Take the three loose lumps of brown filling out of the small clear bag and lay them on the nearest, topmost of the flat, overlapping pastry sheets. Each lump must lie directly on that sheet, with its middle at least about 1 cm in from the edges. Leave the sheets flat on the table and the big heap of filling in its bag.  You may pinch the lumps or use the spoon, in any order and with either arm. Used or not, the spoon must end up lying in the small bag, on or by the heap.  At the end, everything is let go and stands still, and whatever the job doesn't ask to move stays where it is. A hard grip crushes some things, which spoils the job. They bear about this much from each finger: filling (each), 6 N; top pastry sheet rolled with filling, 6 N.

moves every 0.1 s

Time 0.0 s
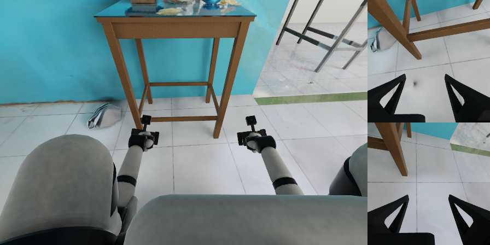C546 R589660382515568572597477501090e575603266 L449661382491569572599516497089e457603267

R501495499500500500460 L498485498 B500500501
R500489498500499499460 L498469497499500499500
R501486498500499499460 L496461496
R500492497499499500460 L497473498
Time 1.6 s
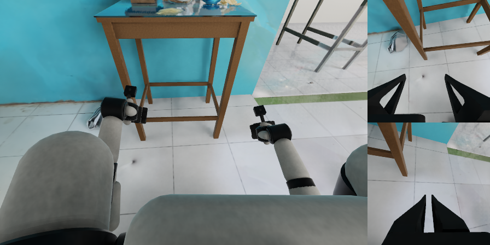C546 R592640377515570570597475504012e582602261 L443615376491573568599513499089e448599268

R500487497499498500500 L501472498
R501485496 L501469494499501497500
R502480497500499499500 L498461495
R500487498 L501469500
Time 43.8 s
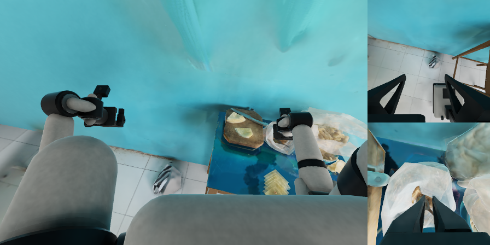C546 R623646369533584543594476476015e584597273 L430608358500582558600500500089e433593261

R502507500
R502508499
R504505501
R504505503
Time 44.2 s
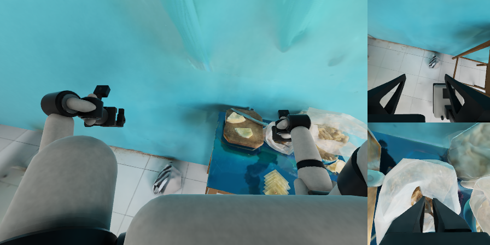C546 R623649369532585542594476476015e584596273 L430608358500582558600500500089e433593261

R503503502
hold
Re496501500
Re496501500
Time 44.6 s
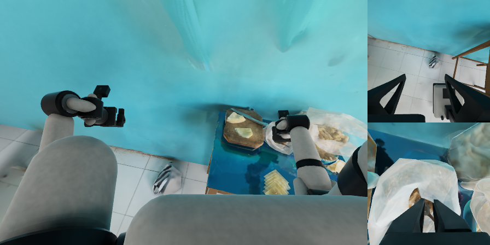C546 R624650369533584542594475477015e584596274 L430608358500582558600500500089e433593261

hold
R502499499
R502499499
hold
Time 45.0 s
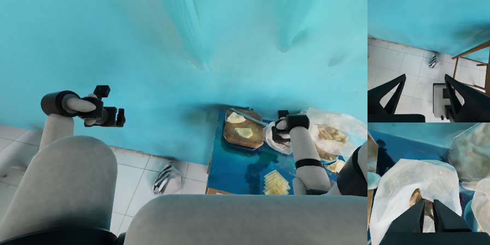C546 R624650370532585542594475477015e584596274 L430608358500582558600500500089e433593261

hold
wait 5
R500500500
R501502500
R501502500
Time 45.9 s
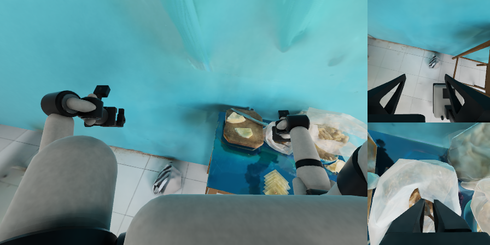C546 R624650369533585542594475477015e584596274 L430608358500582558600500500089e433593261

R502503500
R501502501
hold
hold
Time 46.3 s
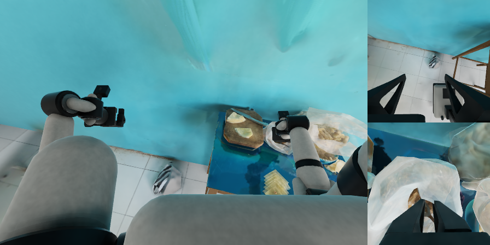C546 R624651369532585542594476477015e584596274 L430608358500582558600500500089e433593261

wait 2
R501499501
R501499501500500500493
R501499501500500500493
hold
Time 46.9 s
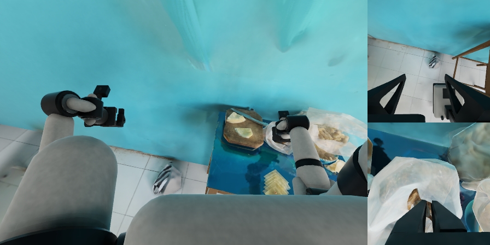C546 R625651370533585542594475477008e584596275 L430608358500582558600500500089e433593261

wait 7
R499498498
R498496497
R498496495
R498495495
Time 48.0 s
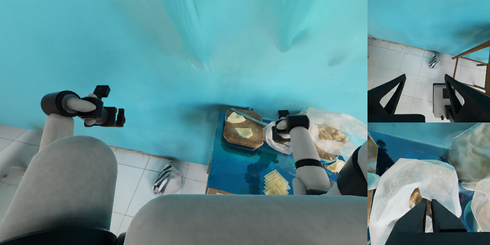C546 R624649370532584543594476477008e584596274 L430608358500582558600500500089e433593261

R498495493
R498493492
R500500500
R500500500
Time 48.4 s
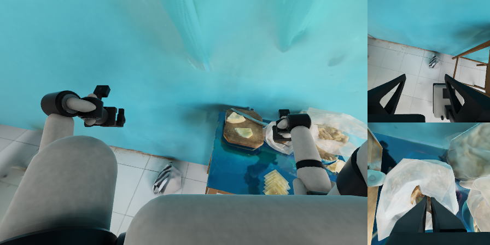C546 R624648369532585542594476477008e584597273 L430608358500582558600500500089e433593261

R499498499
R498497499
R498499496
R497498493
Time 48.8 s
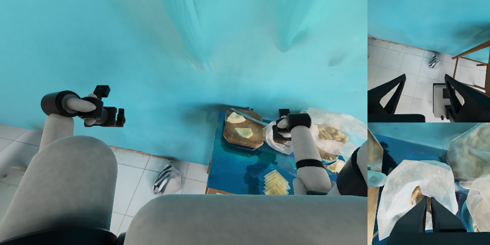C546 R623647369532584543594476477008e584597273 L430608358500582558600500500089e433593261

R496497491
R497497490
R499498492
R501500495
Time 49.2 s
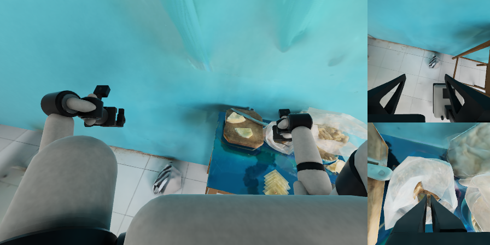C546 R622646367532585543594476477008e584598271 L430608358500582558600500500089e433593261

R500501496
R500501496
R500501497
R500500497
R501500498
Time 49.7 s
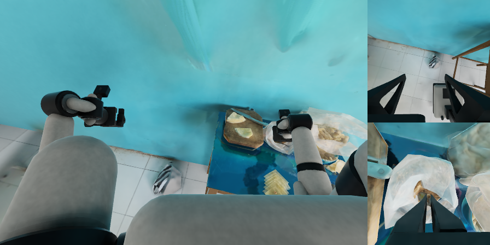C546 R622646366532585542594476477008e584598271 L430608358500582558600500500089e433593261

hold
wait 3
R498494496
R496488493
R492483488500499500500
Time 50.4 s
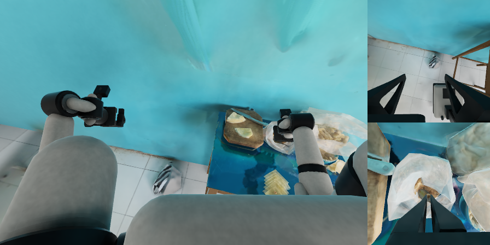C546 R620643364532585542594476477007e584599269 L430608358500582558600500500089e433593261

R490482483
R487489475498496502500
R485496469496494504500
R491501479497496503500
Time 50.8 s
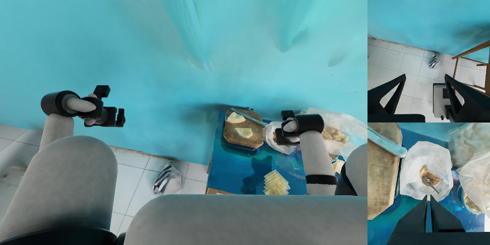C546 R616638355528587541596478482006e586601260 L430608358500582558600500500089e433593261

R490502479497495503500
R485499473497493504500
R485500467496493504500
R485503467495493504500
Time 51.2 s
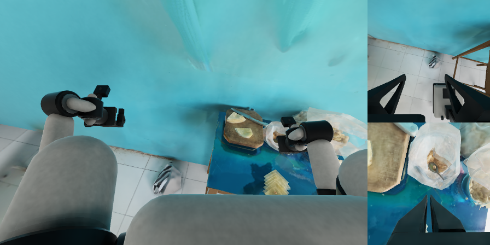C546 R610638344518590539598483492006e590601251 L430608358500582558600500500089e433593261

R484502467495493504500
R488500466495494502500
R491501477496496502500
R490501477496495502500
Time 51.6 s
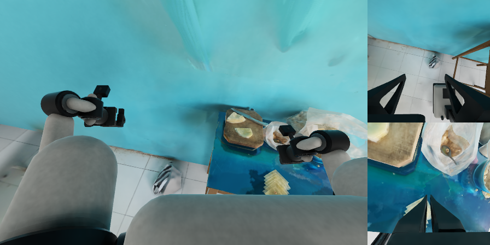C546 R604639333511593535599489500006e596598242 L430608358500582558600500500089e433593261

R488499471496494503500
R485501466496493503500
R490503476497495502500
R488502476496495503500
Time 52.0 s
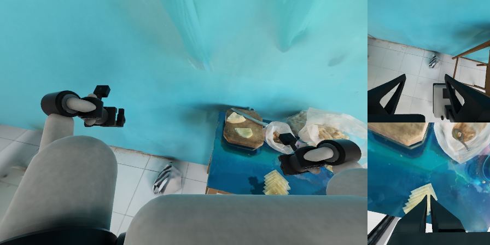C546 R599639321505595531599492508006e599595233 L430608358500582558600500500089e433593261

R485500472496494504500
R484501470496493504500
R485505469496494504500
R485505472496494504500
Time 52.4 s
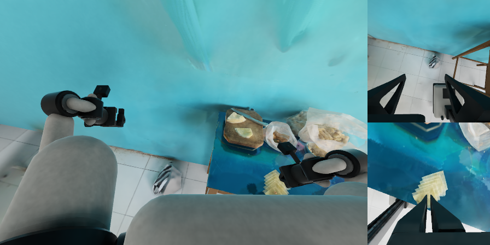C546 R593639310496596526599499517006e604589224 L430608358500582558600500500089e433593261

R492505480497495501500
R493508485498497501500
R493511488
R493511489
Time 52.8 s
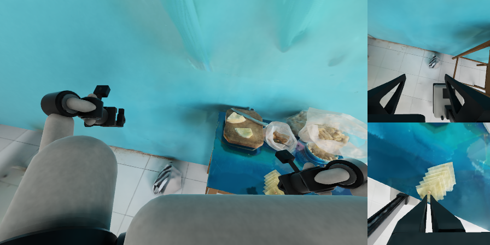C546 R591643304494597524598501520006e609580220 L430608358500582558600500500089e433593261

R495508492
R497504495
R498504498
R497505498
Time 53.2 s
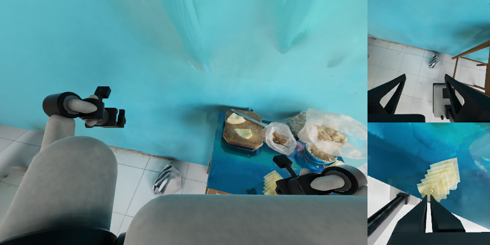C546 R590646302494597524598501520006e610580219 L431609358500582558600500500089e433593261

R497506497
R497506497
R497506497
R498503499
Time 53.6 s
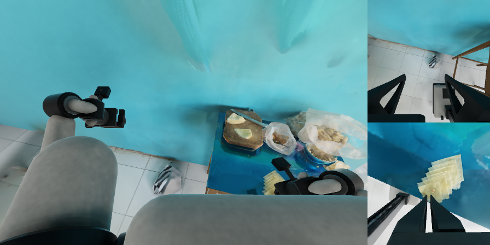C546 R589649301495597524598501520006e610579218 L431609358500582558600500500089e433593261

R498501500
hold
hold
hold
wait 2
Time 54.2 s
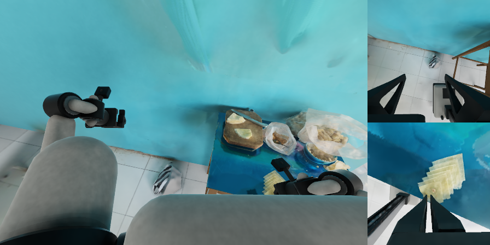C546 R589649301494597524598501520006e609579218 L431609358500582558600500500089e433593261

hold
R501492503500500500510
R501485505500500500510
R505477512501500499505 Le496489494
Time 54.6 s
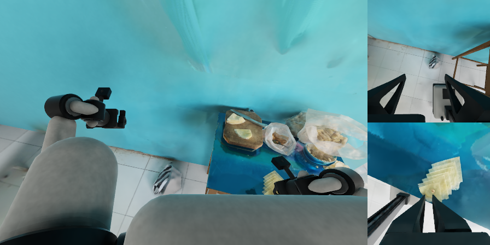C546 R587648301494597524598501521015e608581219 L428611357500582558600500500089e431594259

R506471516 L499498499
R511475525502503500500 L500497501
R514482531503506500500
R516490534503508500500e483525525
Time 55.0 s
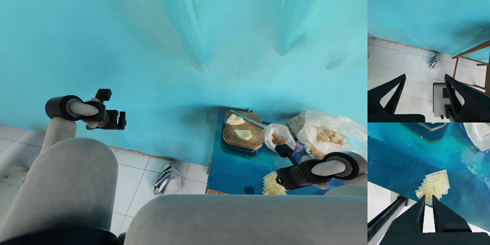C546 R590642309495597525598500519015e605587224 L428612357500582557600500500089e430594258

R519494535503509500500
R517495534504508500500
R517496533503507500500
R517497533503507500500
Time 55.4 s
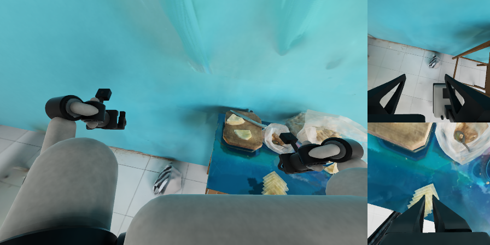C546 R598641324499595530600499507015e601593235 L428612357500582558600500500089e430594258

R518496534503508500500
R512496524502505500500
R511497525502505500500
R515499529502507500500e489505526
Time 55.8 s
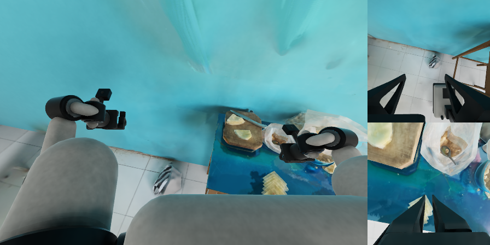C546 R605640335504594533600497498015e600594245 L428612357500582558600500500089e430594258

R518497534503508500500e488505530
R509495525503505502500
R508497524502504502500
R514499528502506501500
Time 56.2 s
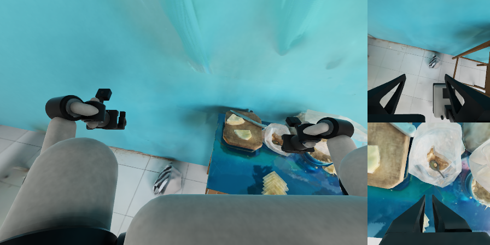C546 R611640345507594535599497489015e597595254 L428612357500582558600500500089e430594258

R515497531503507500500e490498528
R514496531504506500500e488498527
R508500527503505502500
R505501519502504501500
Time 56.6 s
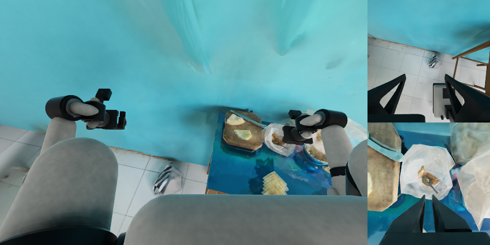C546 R617640356510592538598497481015e595594264 L428612357500582558600500500089e430594258

R504504514499505502500
R502510511497506504500
R502510509497506504500
R501506509498505502500
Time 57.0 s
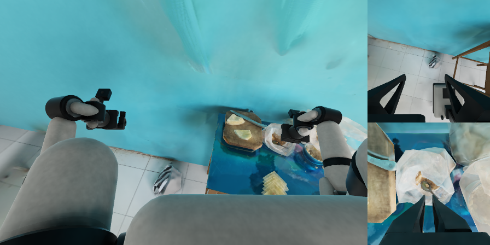C546 R619644360509594534596501473015e592592271 L428612357500582558600500500089e430594258

R500503506499503501500e489500511
R498503504500502502500e489501509
R496506503499503504500
R499506502498504503500
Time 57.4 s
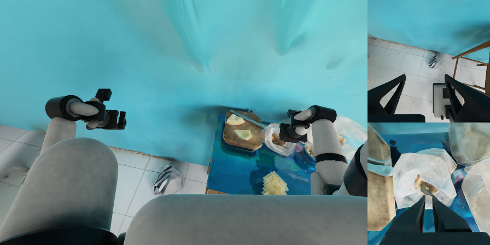C546 R619646361509594532595501470015e589592274 L428612357500582558600500500089e430594258

R501505502498504502500
R501504503499503502500
R501502501
hold
